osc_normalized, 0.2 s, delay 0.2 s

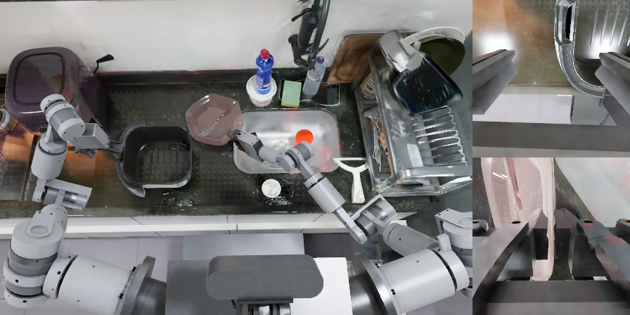R 531 52 30, 56 52 -65, -47 -44 -76, 5. L 392 468 205, -1 -1 -100, -1 -100 1, 74. Camera -14 37 1298, 34 0 -94, -1 -100 0

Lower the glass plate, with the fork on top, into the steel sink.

[-0.168, -0.214, 0.142, -0.011, 0.035, 0.144, 1.00, 0.000, 0.000, 0.000, 0.000, 0.000, 0.000, -0.99]
